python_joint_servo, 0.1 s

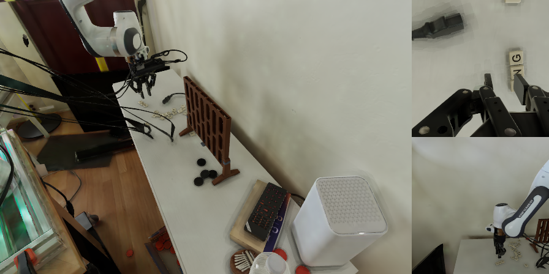R joints 3 54 17 -102 -30 152 -43, 582 224 45, 0 1 -100, -99 11 0, 33. Camera 182 -580 568, 50 52 -69, 69 -72 -3
arm.servo_j([0.054, 0.949, 0.292, -1.772, -0.532, 2.647, -0.748])
arm.gripper.move(0.033)

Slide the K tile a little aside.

arm.servo_j([-0.032, 0.897, 0.253, -1.811, -0.454, 2.649, -0.640])
arm.gripper.move(0.029)
